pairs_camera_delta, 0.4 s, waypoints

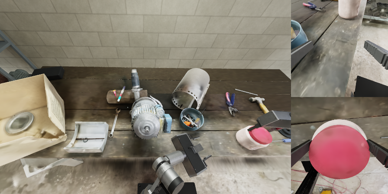R 616 181 606, -3 58 81, 100 8 -2, 90. L 297 256 577, 81 5 59, 34 76 -55, 88. Camera 701, 2 -59 -81

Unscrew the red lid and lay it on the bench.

R: position x=+3 y=+1 z=+0 rotation rx=-0.2 ry=+5.8 rz=+8.0 grip=-31 | L: position x=+1 y=+0 z=+0 rotation rx=+0.0 ry=+0.0 rz=+0.5 grip=-1
